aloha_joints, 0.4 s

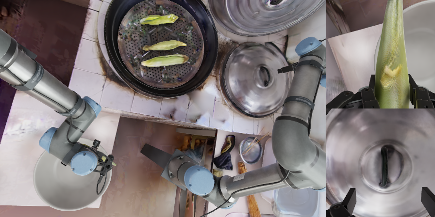R joints -89 -121 -66 -83 90 -51, 709 -600 226, 0 -1 -100, 78 -63 0, 88. L joints -183 -111 -119 -35 90 -11, -154 -45 14, 0 -8 -100, -99 -13 1, 43. Camera -23 27 1030, 22 -23 -95, 52 -79 31
[-3.189, -1.946, -2.077, -0.607, 1.577, -0.186, 0.49, -1.558, -2.113, -1.158, -1.444, 1.571, -0.893, 1.00]

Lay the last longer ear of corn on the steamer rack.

[-2.977, -1.727, -2.065, -0.854, 1.564, -0.111, 0.02, -1.558, -2.113, -1.158, -1.444, 1.571, -0.893, 1.00]
